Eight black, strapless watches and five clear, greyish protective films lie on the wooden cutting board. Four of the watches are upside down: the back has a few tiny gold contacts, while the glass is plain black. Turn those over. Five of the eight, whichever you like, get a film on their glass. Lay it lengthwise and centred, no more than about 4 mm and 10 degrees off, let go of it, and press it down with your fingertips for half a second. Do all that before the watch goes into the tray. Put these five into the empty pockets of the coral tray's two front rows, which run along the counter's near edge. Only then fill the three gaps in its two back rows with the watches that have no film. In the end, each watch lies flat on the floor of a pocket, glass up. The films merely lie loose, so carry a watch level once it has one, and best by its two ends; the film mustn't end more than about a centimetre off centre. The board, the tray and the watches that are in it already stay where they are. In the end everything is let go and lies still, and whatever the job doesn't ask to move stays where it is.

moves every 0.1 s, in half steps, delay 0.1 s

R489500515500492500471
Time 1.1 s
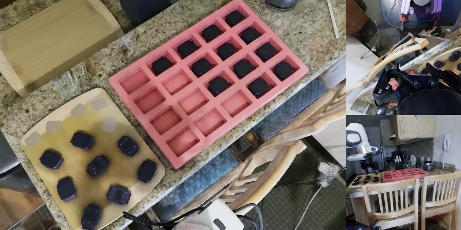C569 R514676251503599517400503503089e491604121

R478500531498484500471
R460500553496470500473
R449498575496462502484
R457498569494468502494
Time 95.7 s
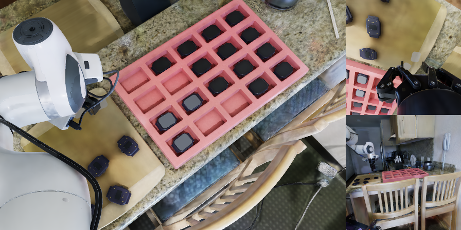C569 R441695332497600501416497554066e475602218

R482492499497518492500
R482492499497516492500
R486490499499512492500
R492492499498512494500
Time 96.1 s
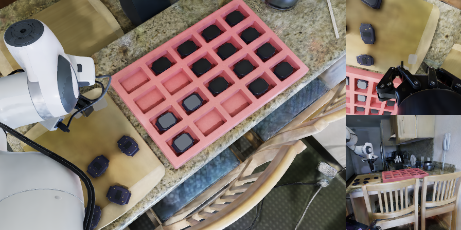C569 R436696331497600501420497560066e474603219

R496496500498512494500
R498498502498512494500
R496502502498512494500
R498498504498510494500
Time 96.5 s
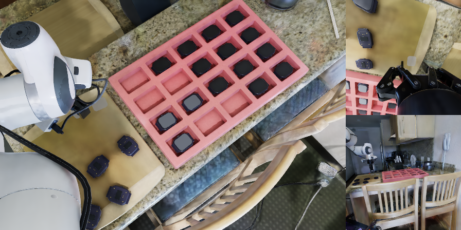C569 R435698331497600500423498564066e473603219

R500492506500506494500
R502488506500504494500
R504486506500504494500
R504484506500504494500
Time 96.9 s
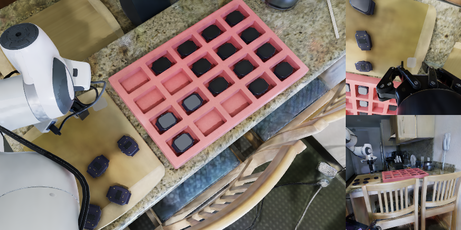C569 R434699331498600499424499565066e473604220

R504486506500504494500
R506488504
R506492500
R506496498
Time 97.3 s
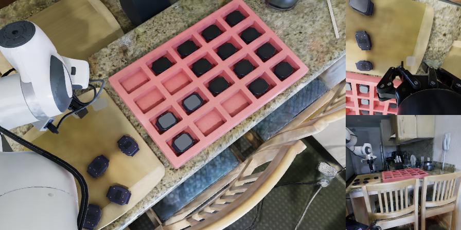C569 R434697332499600500425499567066e472604220

R504498498
hold
hold
hold
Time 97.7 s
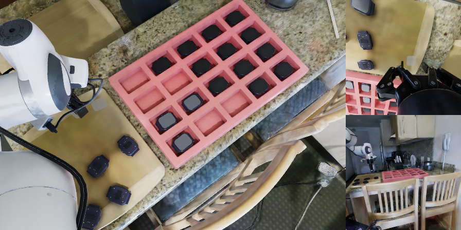C569 R435697331500600500426500567066e472604220

hold
R502512500500500500486
R502522500500500500486
R502530502500500500489
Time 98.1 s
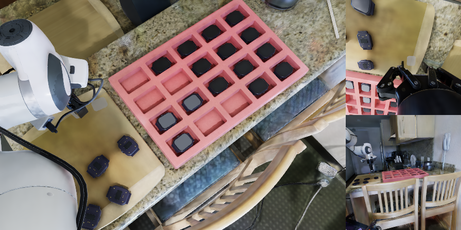C569 R435697331501600499426501567058e472604221

R502532502
R502524504
R500520506
R500518506
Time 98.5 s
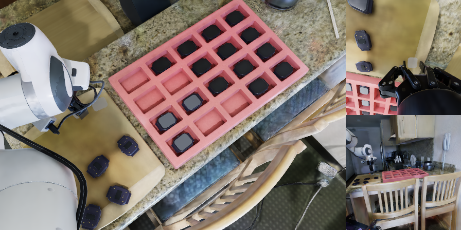C569 R435701331502600498426503567052e471606222

R500520506506500504500
R500522504506500504500
R500520502
R500514500
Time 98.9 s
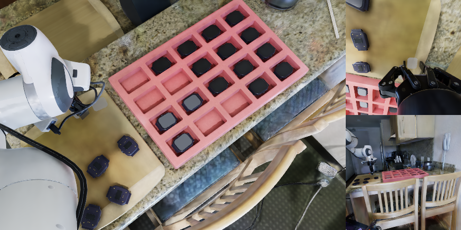C569 R435703332502600498426502567052e471606222

R500508500
R500506500
R500506500
R500506500
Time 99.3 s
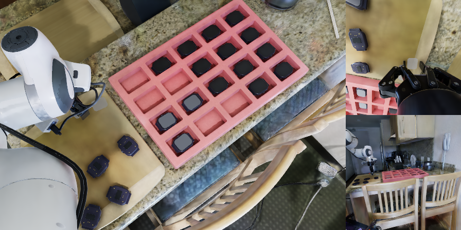C569 R435704332502600499426502567052e471606223

R500504496
R503504492
R503504492
R503504492
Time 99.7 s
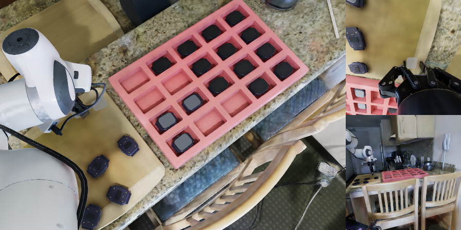C569 R435704333501600501426500567052e471606222

R501504492
R501504492
R501504492
R500504494
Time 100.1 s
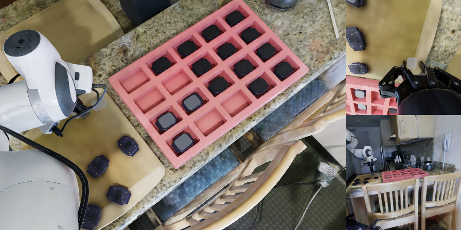C569 R435704332500600501426499567052e471605222

R498504494
R498504494
R498504494
R498504494
R498504494496498500470
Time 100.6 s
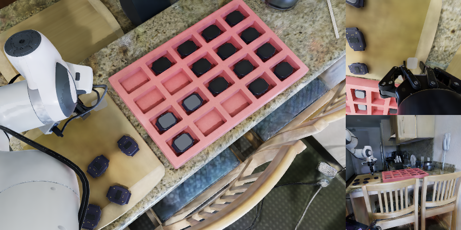C569 R435704332500600501426499567052e472605221

R498504494496498500470
R500504494496498500472
R500502496496498500483
R498502496496498498489
